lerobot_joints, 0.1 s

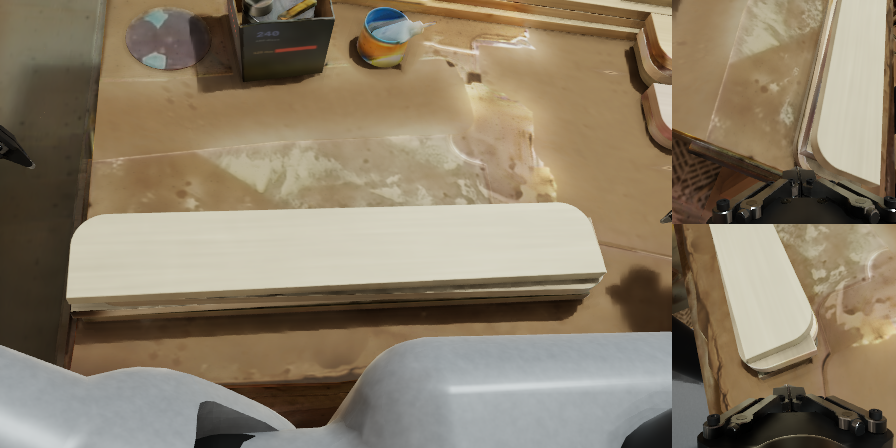R joints -157 1 125 105 34 -29 -86, 319 -311 126, -9 53 -84, 94 -24 -25, 0. L joints 103 28 -42 -72 -65 5 87, 380 412 126, -19 -57 -80, -87 -28 40, 0. Camera -15 205 741, 46 -16 -87, -7 -99 15
{"right_j1.pos": -157.0, "right_j2.pos": 1.4, "right_j3.pos": 124.7, "right_j4.pos": 104.5, "right_j5.pos": 34.3, "right_j6.pos": -29.2, "right_j7.pos": -85.7, "right_grip.pos": 0, "left_j1.pos": 103.5, "left_j2.pos": 28.4, "left_j3.pos": -42.3, "left_j4.pos": -72.2, "left_j5.pos": -65.3, "left_j6.pos": 4.8, "left_j7.pos": 87.2, "left_grip.pos": 0}

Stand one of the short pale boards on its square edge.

{"right_j1.pos": -153.7, "right_j2.pos": -2.7, "right_j3.pos": 120.7, "right_j4.pos": 103.2, "right_j5.pos": 32.7, "right_j6.pos": -28.9, "right_j7.pos": -87.6, "right_grip.pos": 0, "left_j1.pos": 104.9, "left_j2.pos": 36.3, "left_j3.pos": -33.4, "left_j4.pos": -71.5, "left_j5.pos": -72.7, "left_j6.pos": -2.4, "left_j7.pos": 87.5, "left_grip.pos": 0}
